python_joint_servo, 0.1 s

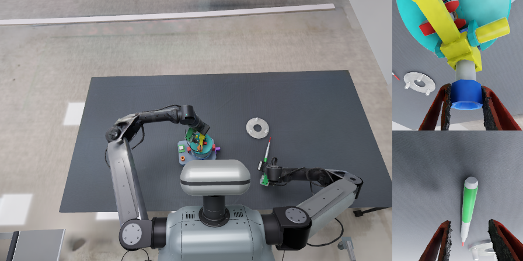R joints 2 117 -33 -65 -94 -73, 298 -324 50, 39 -16 -91, 36 93 -1, 30. L joints -43 160 -75 8 72 133, 457 14 220, 15 -29 -94, 65 75 -12, 26. Camera 23 44 1189, 40 1 -92, -3 -100 -2
right.servo_j([0.029, 2.037, -0.578, -1.137, -1.636, -1.277])
right.gripper.move(0.030)
left.servo_j([-0.749, 2.789, -1.302, 0.140, 1.264, 2.318])
left.gripper.move(0.026)

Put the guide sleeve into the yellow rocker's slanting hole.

left.servo_j([-0.732, 2.782, -1.291, 0.157, 1.263, 2.308])
left.gripper.move(0.000)
